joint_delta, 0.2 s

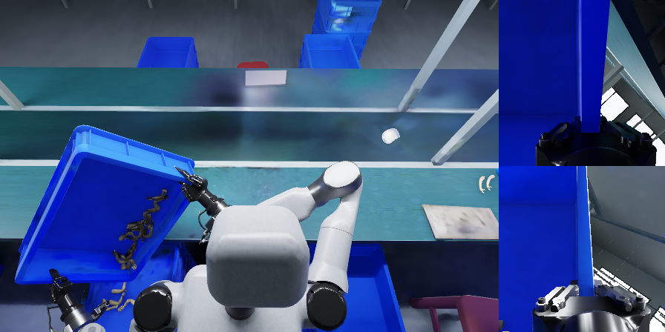R joints -140 -71 99 128 54 -16 66, 398 226 422, 61 75 25, 42 -58 70, 16. L joints 131 -78 -76 -112 76 24 -21, 137 687 176, 72 68 11, -44 57 -70, 16. Camera -95 -22 1165, 57 0 -82, 1 -100 0

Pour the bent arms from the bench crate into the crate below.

R494501507499486498500484 L501504498501491507488484
